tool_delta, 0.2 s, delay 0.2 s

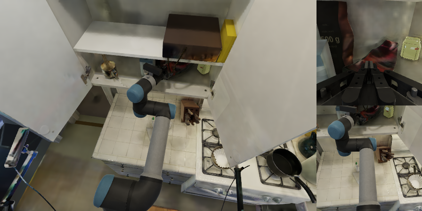R 35 624 650, 50 24 83, 86 0 -51, 1. Camera 1186, 0 84 54, 100 0 0

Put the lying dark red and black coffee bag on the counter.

R487505518500500500499
